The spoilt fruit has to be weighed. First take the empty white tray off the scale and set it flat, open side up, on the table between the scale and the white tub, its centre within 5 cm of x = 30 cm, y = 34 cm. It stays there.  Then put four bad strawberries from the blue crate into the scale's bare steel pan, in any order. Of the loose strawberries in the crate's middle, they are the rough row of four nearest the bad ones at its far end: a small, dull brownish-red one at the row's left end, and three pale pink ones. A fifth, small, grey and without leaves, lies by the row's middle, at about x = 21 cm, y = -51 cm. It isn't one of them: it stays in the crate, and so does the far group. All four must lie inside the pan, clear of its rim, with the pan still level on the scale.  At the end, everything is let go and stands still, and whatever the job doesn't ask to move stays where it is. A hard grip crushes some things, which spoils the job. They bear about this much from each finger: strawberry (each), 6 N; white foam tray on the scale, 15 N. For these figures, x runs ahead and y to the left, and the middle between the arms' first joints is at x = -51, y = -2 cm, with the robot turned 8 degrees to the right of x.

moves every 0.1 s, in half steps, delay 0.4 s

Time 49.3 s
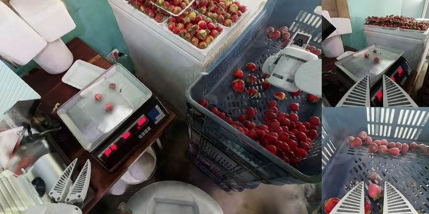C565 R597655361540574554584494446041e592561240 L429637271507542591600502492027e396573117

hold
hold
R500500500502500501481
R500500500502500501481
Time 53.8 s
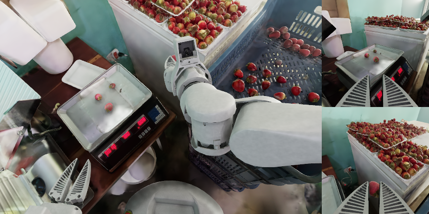C565 R496618346484558580598499519022e585543246 L429637271507542591600502492027e396573117

R383582479486484495500
R393586481486486495500
R401592481485488494500
R427582485489492495500
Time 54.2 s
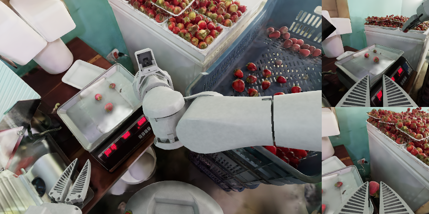C565 R474627344477563574595500530022e572546253 L429637271507542591600502492027e396573117

R445572488492494497500e443554497
R467560491494496498500e466548493
R480552493
R491538496
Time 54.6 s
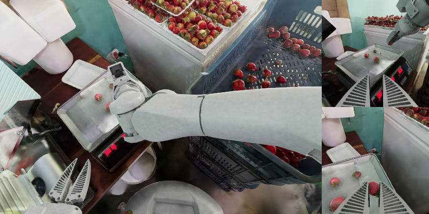C565 R452645341473572564592500540022e552555258 L429637271507542591600502492027e396573117

R497532498
R499524502500498500500
R498518503
R500510503
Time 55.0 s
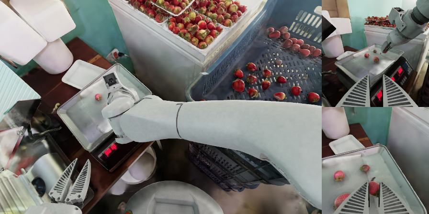C565 R446656339472574561591500542022e544563257 L429637271507542591600502492027e396573117

R502506501
hold
hold
hold
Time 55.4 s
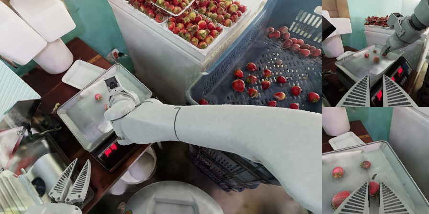C565 R445660339472575560591500543022e543565256 L429637271507542591600502492027e396573117

hold
hold
hold
R499500502500500500521
R500500500500500500521
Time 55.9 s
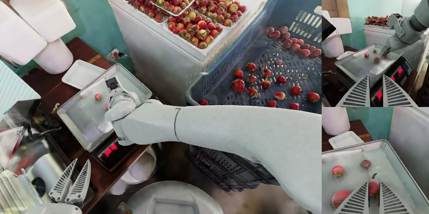C565 R445660339472575560590500543022e543566256 L429637271507542591600502492027e396573117

R500500500500500500511
hold
hold
hold
hold
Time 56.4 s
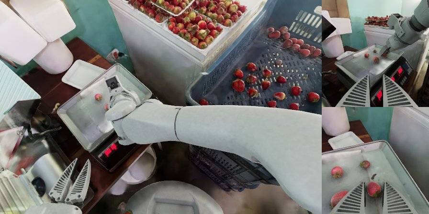C565 R445660340472574560590500543041e543566256 L429637271507542591600502492027e396573117

R501476498
R501450498502500501500
R507418497511500505500
R513400492516500509500
R528396481521500512500
R542402471525502513500
R549436466520502509500e578490486
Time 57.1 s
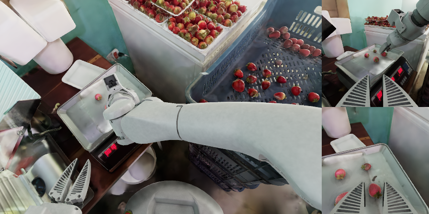C565 R445655339471573561590500543041e546563257 L429637271507542591600502492027e396573117

R545458468516502509500e565496484
R530484482507502505500
R511492495
R502492504
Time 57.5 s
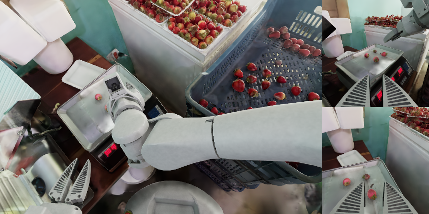C565 R451636334466561572590500543041e560556256 L429637271507542591600502492027e396573117

R500494500
R500496500
R500496500
hold
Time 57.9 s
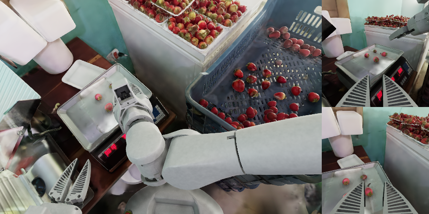C565 R456633330465556575590500543041e567556255 L429637271507542591600502492027e396573117

hold
hold
hold
hold
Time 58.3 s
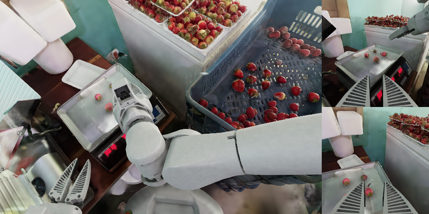C565 R456633330464556574590500543041e567556255 L429637271507542591600502492027e396573117

hold
hold
hold
hold
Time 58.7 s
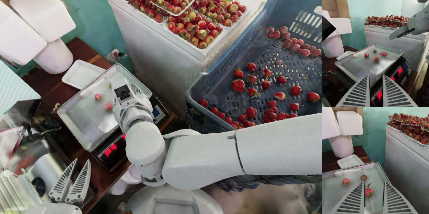C565 R456633330465556575590500543041e567555255 L429637271507542591600502492027e396573117

hold
hold
hold
hold
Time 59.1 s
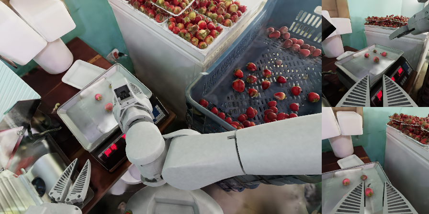C565 R456633330465556575590500543041e567555255 L429637271507542591600502492027e396573117

done
